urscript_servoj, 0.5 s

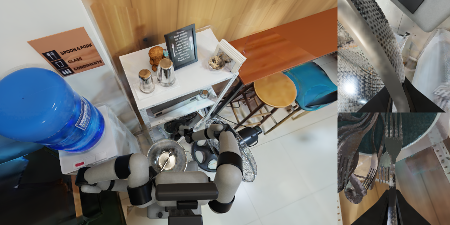R joints -54 11 -120 -69 -62 37 -16, 437 -2 -516, 68 32 -65, -18 94 28, 9. L joints -19 69 -110 -116 -77 43 -16, 95 155 -544, 35 -20 -91, -53 76 -38, 11. Camera 36 56 680, 36 -2 -93, -3 -100 1
servoj([-0.9370, 0.1866, -2.0904, -1.1983, -1.0739, 0.6390, -0.2838]) # right
rq_move(229) # right
servoj([-0.3366, 1.2070, -1.9148, -2.0169, -1.3494, 0.7477, -0.2805]) # left
rq_move(223) # left

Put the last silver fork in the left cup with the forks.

servoj([-0.8519, 0.1551, -2.0721, -1.1349, -1.2443, 0.6152, -0.3726]) # right
rq_move(157) # right
rq_move(255) # left
